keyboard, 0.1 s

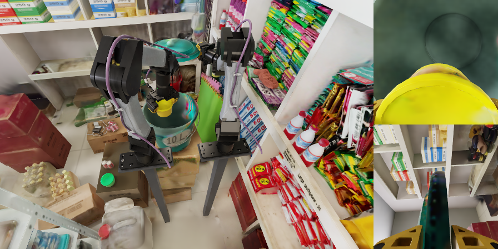R 62 451 920, -62 2 78, -4 100 -5, 21. L -108 556 588, -11 99 6, 77 5 63, 81. Camera 638, 0 76 65, 100 0 0

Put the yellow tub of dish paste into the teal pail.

R> x21 L> d4 f6 w1 x41
